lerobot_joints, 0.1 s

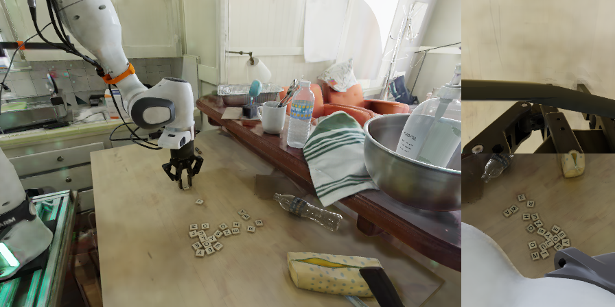R joints 13 10 -5 -147 2 157 90, 446 62 16, 0 0 -100, 100 10 0, 30. Camera 300 -608 472, 38 81 -45, 91 -42 1
{"j1.pos": 13.2, "j2.pos": 10.2, "j3.pos": -5.1, "j4.pos": -146.9, "j5.pos": 2.3, "j6.pos": 157.4, "j7.pos": 89.5, "grip.pos": 34}

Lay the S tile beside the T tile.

{"j1.pos": 10.5, "j2.pos": 5.7, "j3.pos": -5.7, "j4.pos": -147.3, "j5.pos": 1.2, "j6.pos": 153.3, "j7.pos": 77.6, "grip.pos": 34}
